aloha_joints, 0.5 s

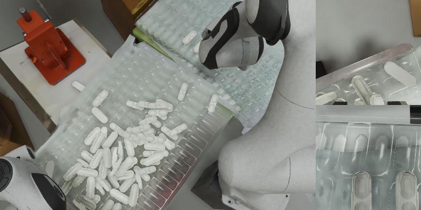R joints -54 34 3 -141 -5 175 -86, 284 -547 41, 0 3 -100, 99 -11 0, 33. L joints -1 5 -6 -150 1 155 -31, 428 156 199, -1 0 -100, 93 -37 -1, 33. Camera 154 11 1088, 19 -24 -95, -79 -61 0
[-0.020, 0.083, -0.101, -2.626, 0.013, 2.702, -0.537, 0.43, -0.947, 0.598, 0.050, -2.468, -0.089, 3.049, -1.494, 0.43]

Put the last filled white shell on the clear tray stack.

[-0.020, 0.083, -0.101, -2.626, 0.013, 2.702, -0.537, 0.42, -1.331, 0.866, 0.373, -1.826, 0.016, 2.254, -1.720, 0.42]
